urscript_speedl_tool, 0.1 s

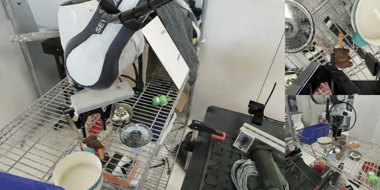R -138 458 438, -3 100 -6, -85 -5 -53, 55. Camera 564, 0 61 80, 100 0 0

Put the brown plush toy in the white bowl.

speedl(in_tool([-0.020, -0.004, 0.092, 0.07, -0.03, -0.15]), a=5)
rq_move(66)
